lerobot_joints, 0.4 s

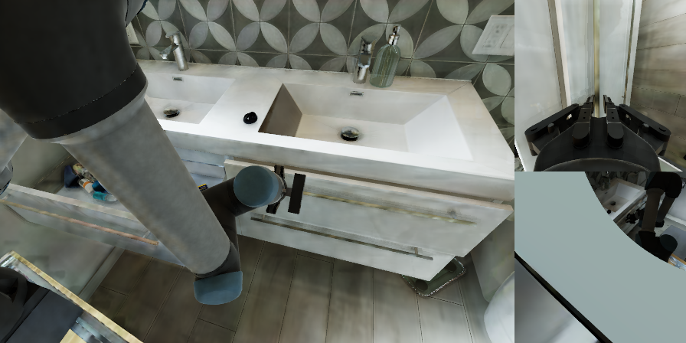R joints -244 -36 117 -191 -55 32, 498 -388 -114, 65 0 -76, -76 0 -65, 18. Camera 28 -505 445, 66 26 -70, 30 -95 -6
{"j1.pos": -244.0, "j2.pos": -36.3, "j3.pos": 117.3, "j4.pos": -191.3, "j5.pos": -54.6, "j6.pos": 32.4, "grip.pos": 22}

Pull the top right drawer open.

{"j1.pos": -256.4, "j2.pos": -39.8, "j3.pos": 128.5, "j4.pos": -190.0, "j5.pos": -51.3, "j6.pos": 17.5, "grip.pos": 21}
